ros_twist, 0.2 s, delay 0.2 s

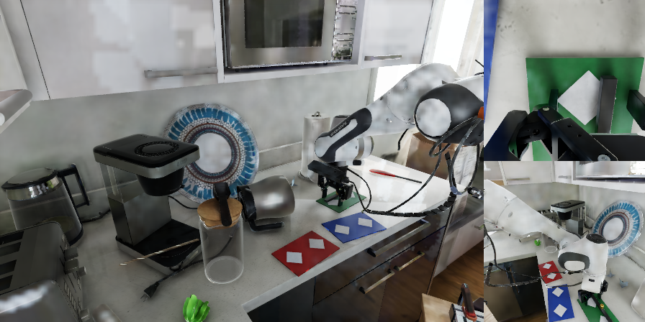R 475 -439 11, 4 -2 -100, 92 -39 4, 72. Camera 281 533 576, 49 -78 -38, -85 -52 -3

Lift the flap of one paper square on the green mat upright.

twist: {linear: {x: 0.000, y: 0.002, z: 0.001}, angular: {x: 0.00, y: 0.00, z: 0.00}}
gripper: {position: 0.072}
